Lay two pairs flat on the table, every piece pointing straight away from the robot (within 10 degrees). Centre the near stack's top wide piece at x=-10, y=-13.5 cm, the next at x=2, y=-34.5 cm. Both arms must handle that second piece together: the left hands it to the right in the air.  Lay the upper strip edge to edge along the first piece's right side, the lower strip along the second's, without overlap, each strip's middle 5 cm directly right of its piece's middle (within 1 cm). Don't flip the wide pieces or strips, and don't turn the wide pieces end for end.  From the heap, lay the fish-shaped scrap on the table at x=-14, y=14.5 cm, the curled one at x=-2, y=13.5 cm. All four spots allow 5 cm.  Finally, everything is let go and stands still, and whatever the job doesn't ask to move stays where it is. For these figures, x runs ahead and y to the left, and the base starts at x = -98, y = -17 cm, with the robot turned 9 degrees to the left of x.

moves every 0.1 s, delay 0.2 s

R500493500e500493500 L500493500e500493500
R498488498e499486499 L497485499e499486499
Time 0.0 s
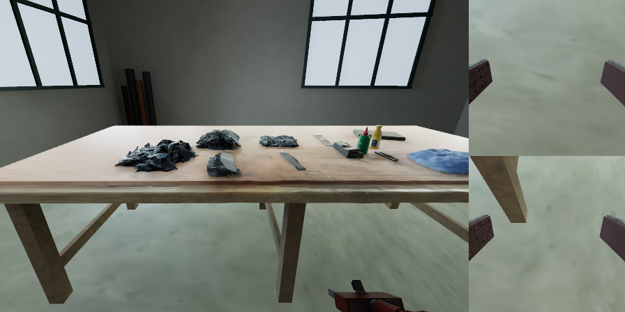C520 R598681382498568573600501502094e605640259 L399698362499570572600499502094e395643239 E500521

R498484498e499482499 L497481499e499482499
R498484499e499482500 L497482500e500482499
R498484499e499482500 L498481500e500482500
R499483499e499482500 L498481499e500482499
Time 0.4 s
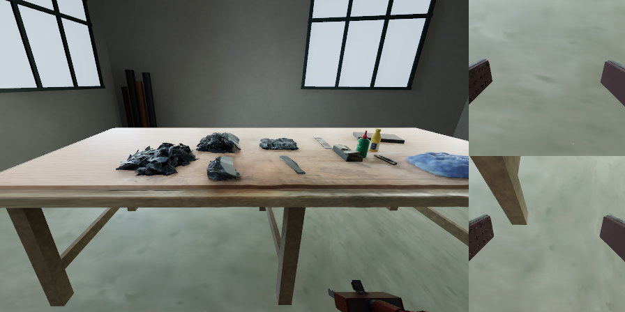C520 R599675382498568573600501502094e606634258 L400692362500570572600499502094e396637239 E500521

R499483499e499482500 L497481499e500482499
R498484499e499482500 L498482500e499482500
R498484499e499482500 L498482500e499482500
R499483499e499482500 L498482499e500482499
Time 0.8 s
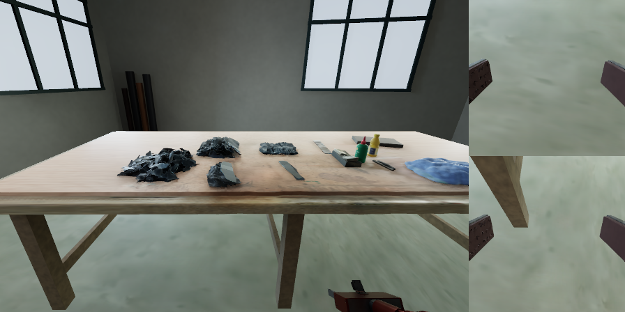C520 R598679380498568573600501501094e605638256 L399695361500570572600499501094e395641238 E500521

R499483499e499482500 L498481499e500482499
R498484499e499482500 L498481500e500482500
R498484499e499482500 L498482500e500482500
R499483499e499482500 L498482499e499482499
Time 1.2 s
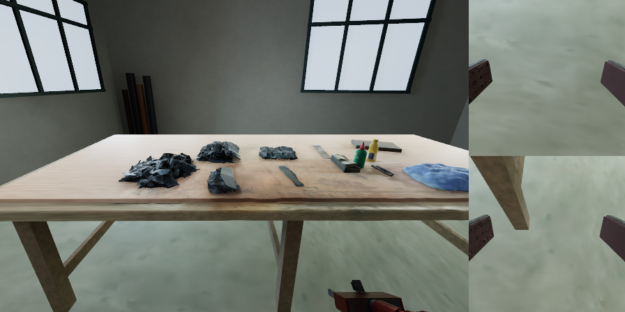C520 R599679380497568573600501503094e606638256 L400696359500570572600499502094e397641236 E500521

R499483499e499482500 L497482499e499482499
R498484499e499482499 L497481500e500482500
R498484499e499482499 L498481500e500482500
R499483499e499482499 L498481500e499482499
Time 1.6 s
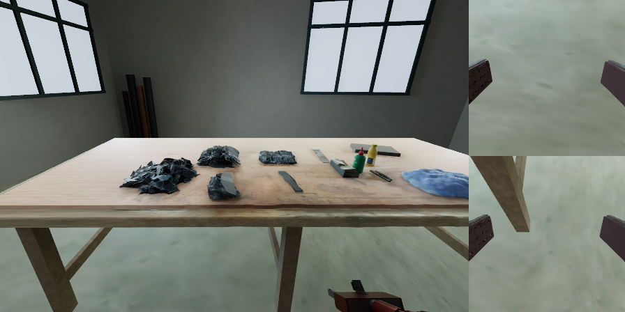C520 R600678383498568573600501502094e607637260 L401695363500570572600499502094e397640241 E500521

R499483499e499482499 L498482499e499482499
R498484499e499482499 L498482499e500482499
R498484498e499482499 L497482500e500482499
R499483499e499482499 L497481500e500482500
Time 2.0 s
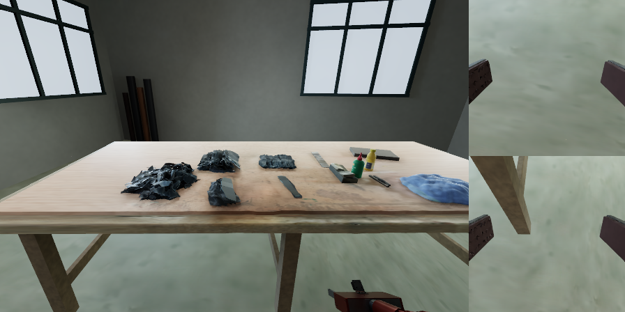C520 R595681378498568573600501501094e601640255 L395697360500570572600499501094e391643237 E500521

R499483499e499482500 L498481499e499482499
R498483499e499482500 L498482499e499482499
R498484499e499482499 L498482500e500482499
R499484499e499482500 L498481500e500482500
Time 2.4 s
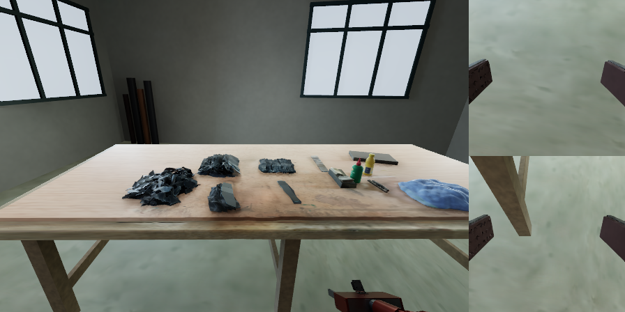C520 R600679383498568573600501502094e606638259 L400695364500570572600499501094e396641241 E500521

R499484499e499482499 L498481499e499482499
R499483499e499482500 L497481499e499482499
R499483499e499482499 L497481500e500482500
R499484499e499482499 L498482500e500482500
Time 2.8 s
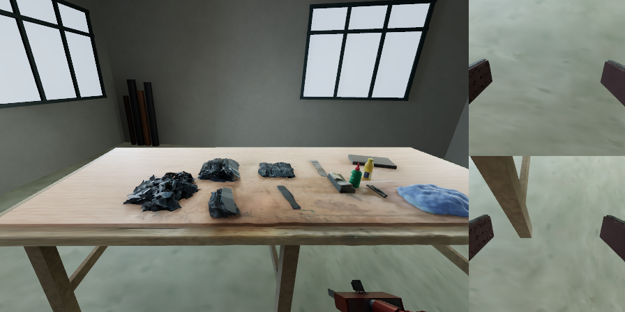C520 R601679381497568573600501503094e608638258 L402696360499570572600499502094e399641237 E500521

R498484499e499482499 L498482499e500482499
R498483498e500482499 L498482499e500482499
R499483499e500482499 L498481500e499482500
R499484499e499482500 L498481500e499482500
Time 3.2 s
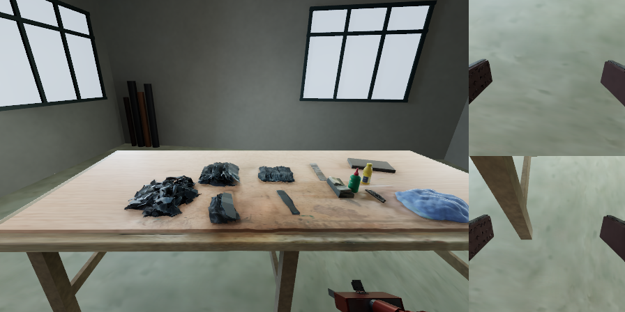C520 R597679380498568573600501502094e603638256 L397696360500570572600499502094e394641237 E500521

R498484499e499483499 L498482500e500482499
R498484499e499482500 L498482499e500482499
R499483499e499482500 L497481499e500482499
R499483499e499482499 L497481499e500482499
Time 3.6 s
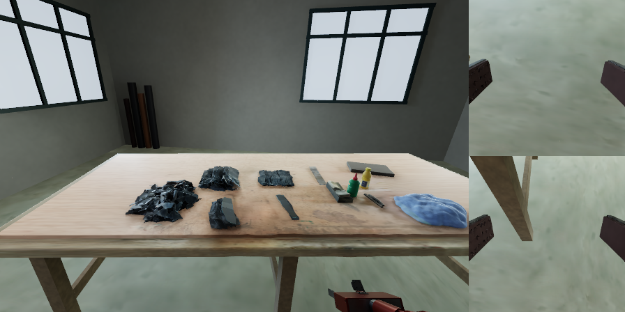C520 R599677382498568573600501502094e606636259 L400694362500570572600499502094e397639239 E500521

R499483499e499482500 L498482500e499482500
R498484499e499482499 L498482500e499482500
R498484499e499482499 L498481500e500482499
R499483499e499482499 L498481499e500482499
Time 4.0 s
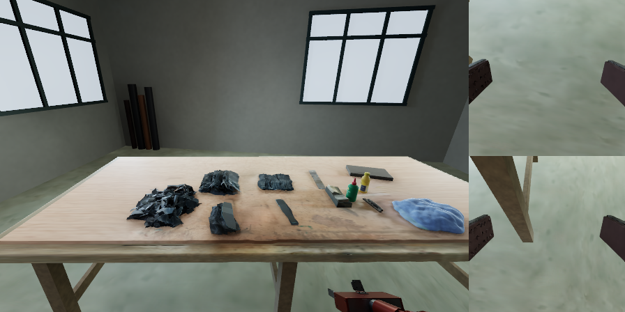C520 R600680382498568573600501502094e607639259 L400697362500570572600499502094e397642239 E500521

R499483499e499482499 L498482499e500482499
R498484499e499482499 L498482499e499482499
R499489499e499488499 L497487500e499487500
R499496499e499495499 L497494500e500495500
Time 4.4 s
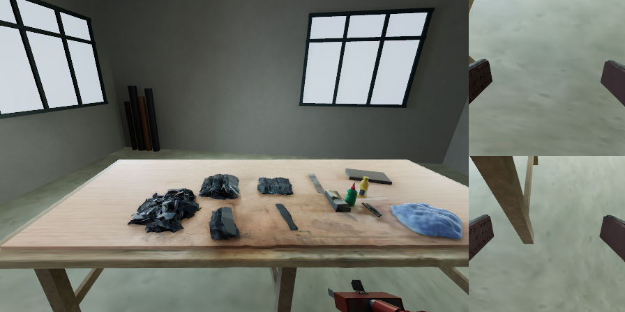C520 R601679381498568573600501502094e607639257 L402696362500570572600499501094e398642239 E500521

R498500498e499498499 L498498499e500498499
R498501499e499499499 L498499499e500498499
Re499498500 L498499500e500498500
Re499498499 L498499500e500498500
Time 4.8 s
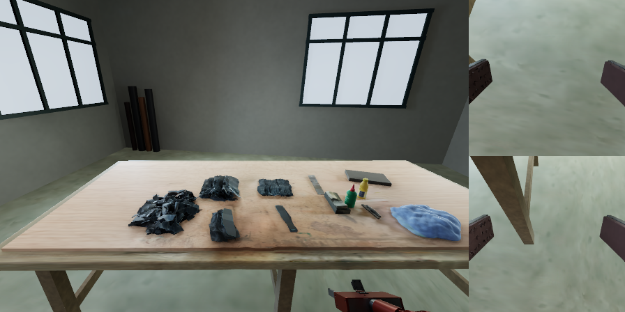C520 R601678384498568573600501502094e607638261 L401695365500570572600498502094e397641242 E500521

L497499499
hold
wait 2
E500654
E500654
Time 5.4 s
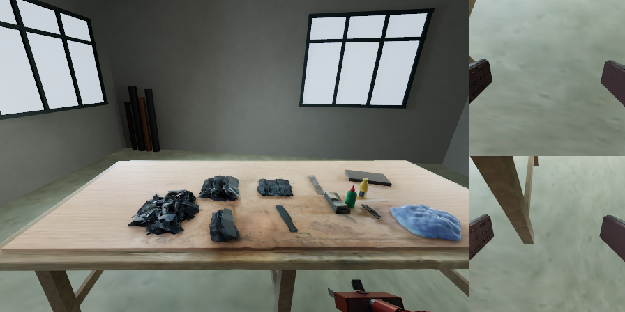C520 R601678384498568573600501502094e607638261 L401695365500570572600498502094e397641242 E500528

E500612
E500543
E500507
hold
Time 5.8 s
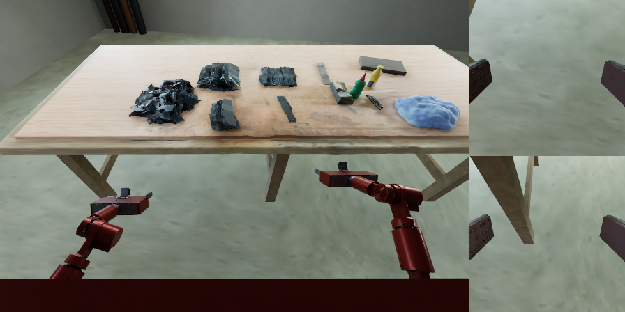C550 R600672378499568573600501501094e606632254 L401688360501570572600498501094e396635237 E500551

hold
R500494494 L505495499499500500500
R500489488 L509490498498500501500
R500480476 L519479496496501502500
R500471466 L527470494494501502500
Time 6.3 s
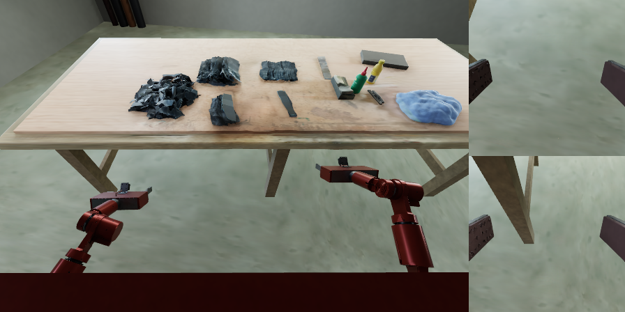C551 R599669375498568573600501501094e606632252 L402687359500571570600499501094e398634238 E500552

R491468464498500500500 L534461492492501502493
R481467465496501500500 L538457491491501502493
R463468474492501500492 L540454491492501502492
R449470481489502500492 L540454491492501503495e521492542
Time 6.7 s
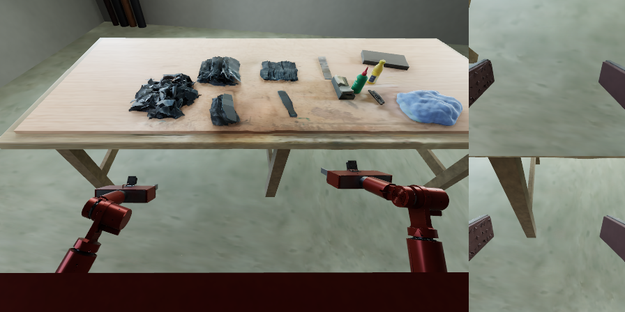C551 R597657361499570571600501500094e603632249 L415672355498579562600503499089e406634246 E500552

R442470486488502500490 L540455491491502503494e517487548
R441471487488501500493 L538454492491502503495
R440470488489501500491 L539453492491501503494
R440470488489502500492 L540453492492501503495e529471549
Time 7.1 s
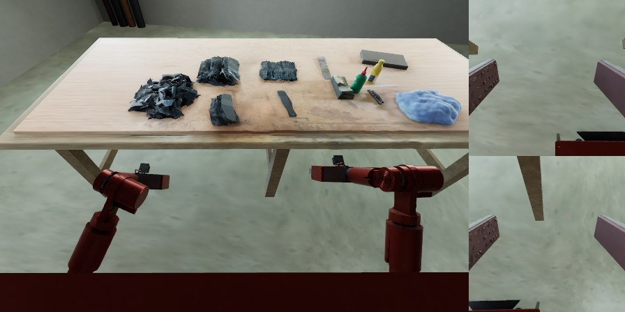C551 R574645353501582558600501497082e588628263 L431653351496586551600507497081e417629263 E500552

R440470487488502500490 L540454491492502503494e525466548
R440470487488501500492e462462540 L539454491491502503495
R445473488489501500492e470462535 L536458493492502502495
R451475490490501500494 L532462494494502502500
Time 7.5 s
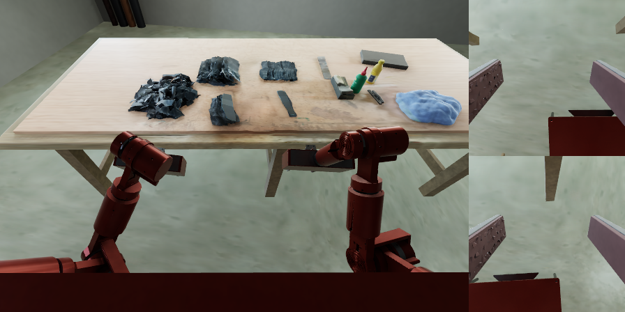C551 R549634348502591542600501493070e569617279 L448634346492592539599511493073e429616282 E500552

R465481493493501500495 L521474495496501502500
R477487495496500500500 L513483497497501502500
R490495498e501492509 L506492499
R498498500e508498508 L501497501
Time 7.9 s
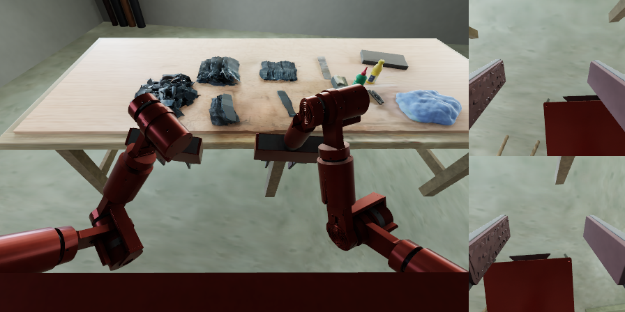C551 R534626345503595532600500492064e559605288 L458623344490594532599513491070e434604294 E500552

hold
hold
hold
hold
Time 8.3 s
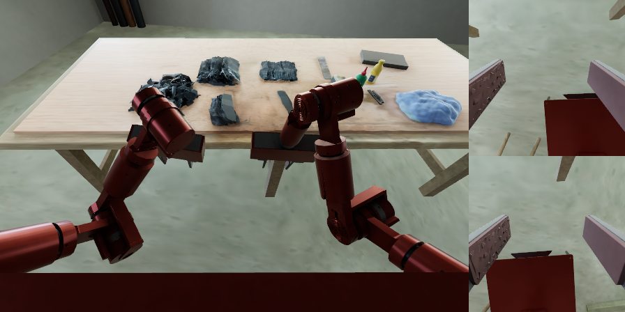C551 R532626344502595531600500492064e560604290 L458622344490594532599513491070e434602296 E500552

B504497501
B508495502
B512492502
B515490503
B516489503
B516489504
B516489504
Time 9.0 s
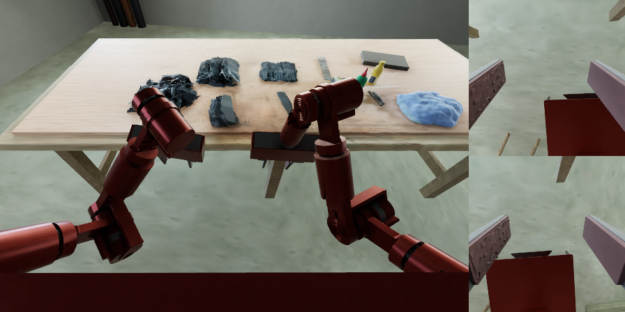C551 R529629343502595531600500493064e557607289 L455625343490594532599513492070e431605294 E500552

B516489504
B516490504
B516490504
B516490504
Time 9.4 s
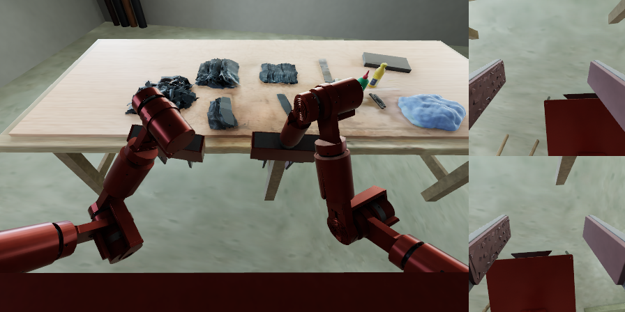C552 R531629343502595531600500494064e560607289 L458625342490594532599513493070e434606293 E500552

B516489504
B516489504
B516489504
B515489504
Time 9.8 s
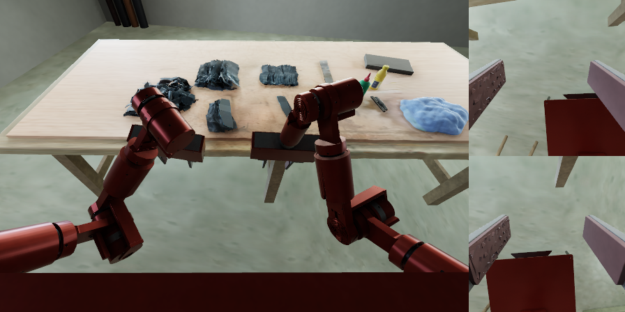C551 R531627345502595531600500493064e559605290 L457623344490594532599513492070e433603295 E500552

B515489504
B515489504
B516490504
B516490504
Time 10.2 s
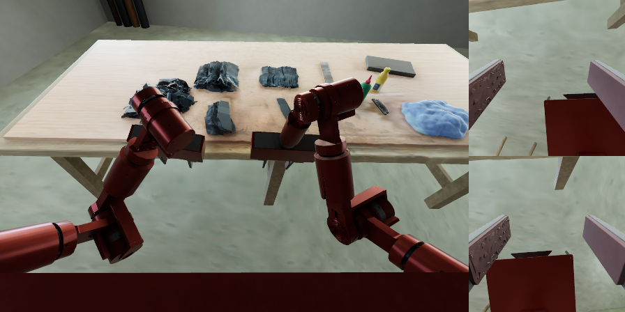C551 R532629342502595531600500493064e560607288 L459625342490594532599513492070e434605293 E500552

B516490504
B516489504
B516489504
B516489504
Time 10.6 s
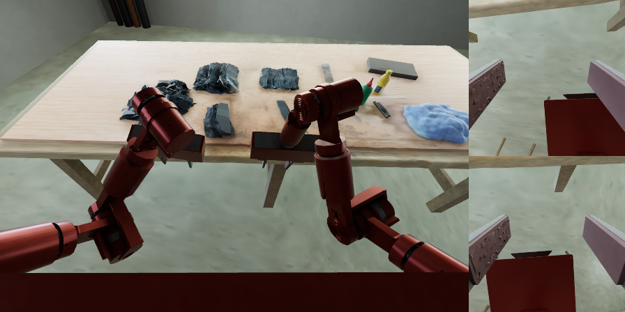C552 R532627347502595531600500493064e559605292 L458623346490594532599513492070e434603298 E500552

B516489504
B516489504
B515489504
B515489504
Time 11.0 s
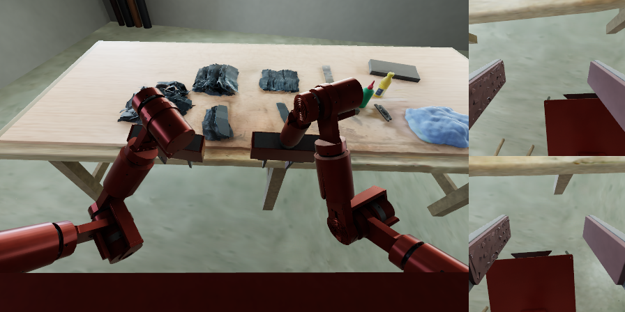C551 R534627344502595531600500493064e562605289 L461623343490594532599513492070e436603294 E500552

B515490504
B516490504
B516490504
B516489504
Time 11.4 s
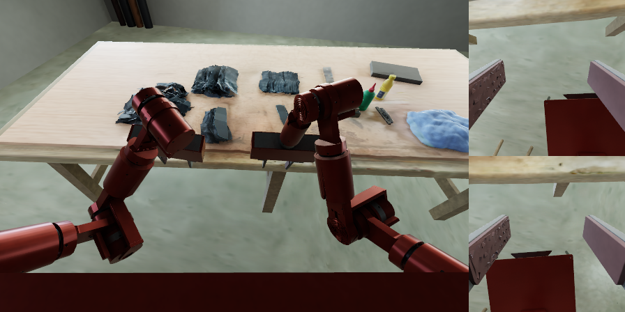C551 R532627343502595531600500493064e560605289 L458623343490594532599513491070e434603294 E500552

B516489504
B516489504
B516489504
B516489504
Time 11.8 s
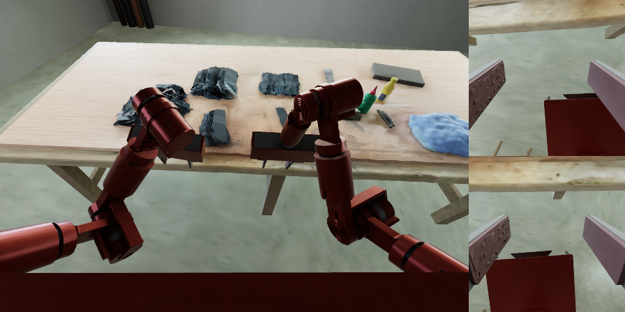C551 R532627343502595531600500492064e560605288 L458623343490594532599513491070e434603295 E500552

B515489504
B515489504
B515490504
B516490504
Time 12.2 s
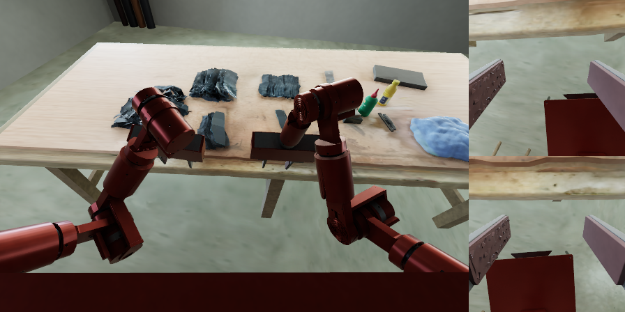C551 R532628344502595531600500492064e560606289 L459624344490594532599513491070e434604296 E500552

B516490504
B516489504
B516489504
B516489504
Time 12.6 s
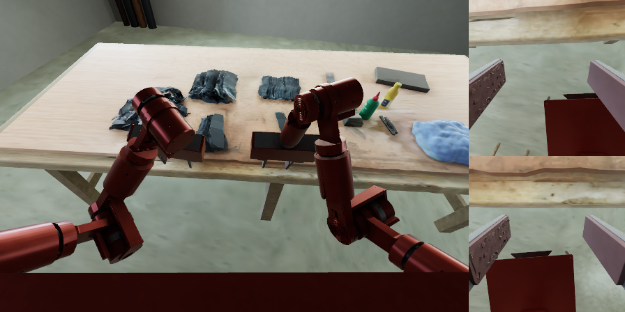C551 R532627344502595531600500493064e560605290 L458623343490594532599513492070e434603295 E500552

B516489504
B516489504
B515489504
B515489504
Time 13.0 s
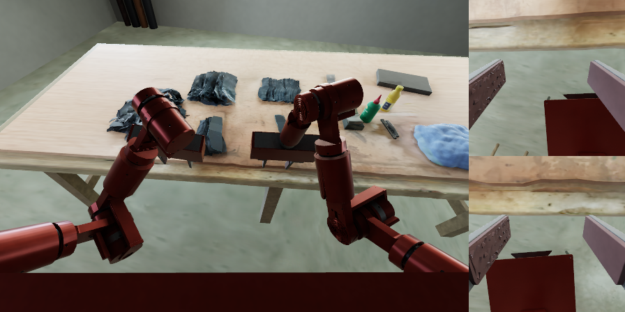C551 R533632341502595531600500493064e560610287 L459628341490594532599513491070e435609292 E500552

B515490504
B516490504
B516490504
B516489504
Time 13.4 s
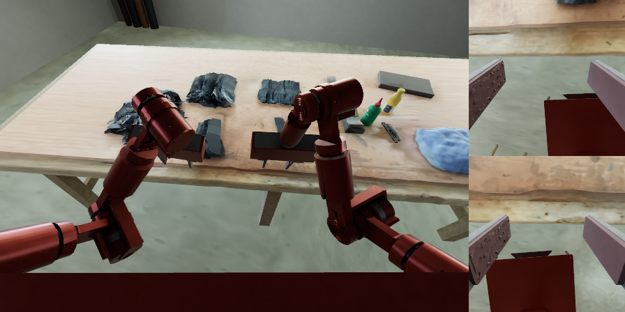C551 R536624345501595531600500495064e564602291 L462620343489594532599513493070e438600294 E500552

B516489504
B516489504
B516489504
B515489504
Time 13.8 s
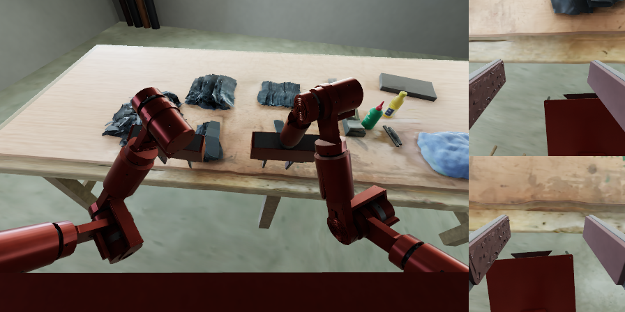C551 R533631345502595531600500493064e561608290 L459627344490594532599513492070e435607296 E500552

B515489504
B515489504
B516489504
B516490504
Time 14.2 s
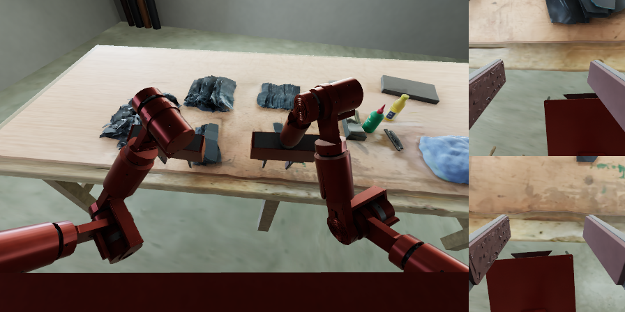C551 R535627343502595531600500493064e563605289 L462623343490594532599513492070e437603294 E500552

B516490504
B516490504
B515489504
B515489504
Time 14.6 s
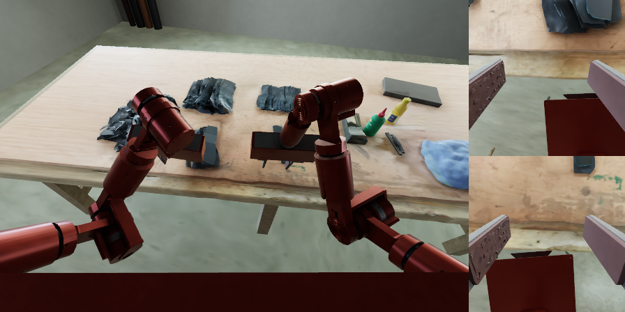C552 R530630344502595531600500493064e559608290 L457626343490594532599513492070e433606294 E500552

B515489504
B516489504
B516489504
B516489504
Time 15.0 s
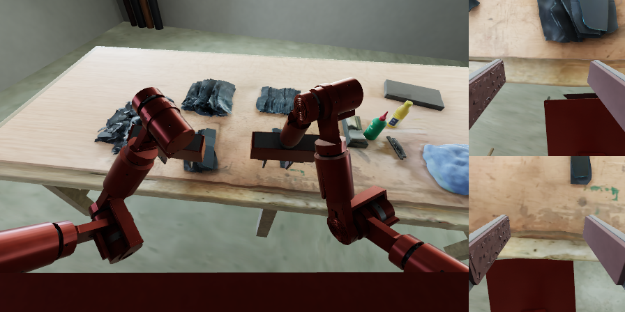C551 R534628343502595531600500492064e561606289 L460624343490594532599513491070e435604295 E500552

B516489504
B516489504
B516489504
B516489504
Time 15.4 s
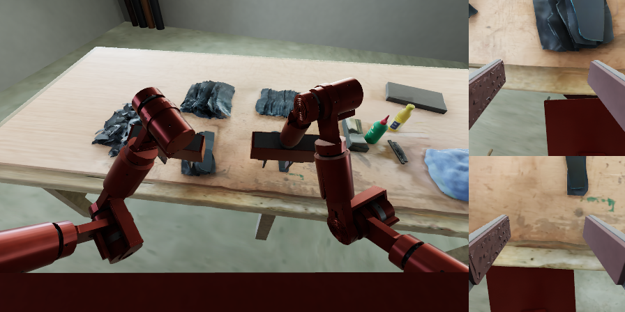C551 R531628344502595531600500493064e559606290 L457624344490594532599513492070e433605295 E500552

B515490504
B515490504
B515490504
B516489504
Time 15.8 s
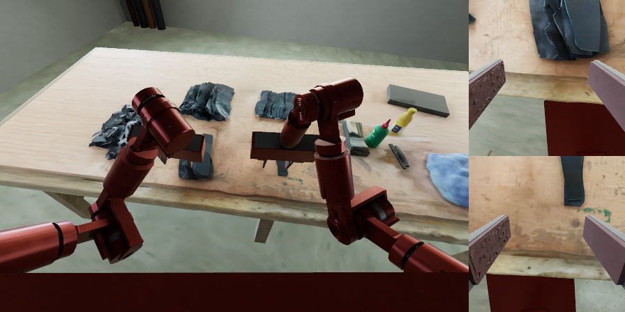C551 R534629342502595531600500494064e562607287 L460625341490594532599513492070e436605292 E500552

B516489504
B516489504
B516489504
B515489504
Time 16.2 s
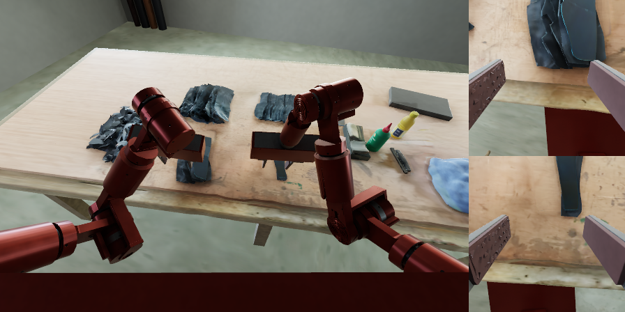C551 R525628347502595531600500493064e553606292 L452624346490594532599513492070e427604297 E500552

B515489504
B515489504
B516489504
B516489504
